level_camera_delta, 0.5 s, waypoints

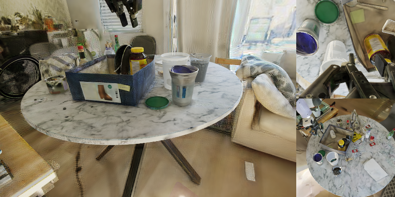R -58 11 542, 16 94 29, -78 -6 62, 41. Camera 280, -2 46 89, 100 5 0

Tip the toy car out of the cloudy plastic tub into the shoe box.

R681575564534518461499
